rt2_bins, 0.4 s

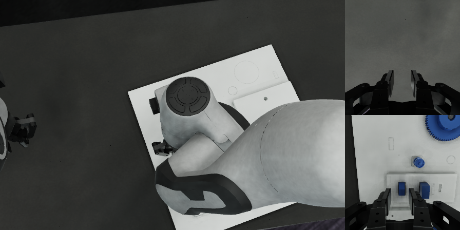R 395 -39 51, 1 0 -100, 17 -99 0, 26. L 430 290 181, 0 0 -100, 18 -98 0, 26. Camera 157 26 1007, 31 -6 -95, -18 -98 0

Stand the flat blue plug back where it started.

0 128 128 124 128 128 128 176 128 128 128 128 128 128 176
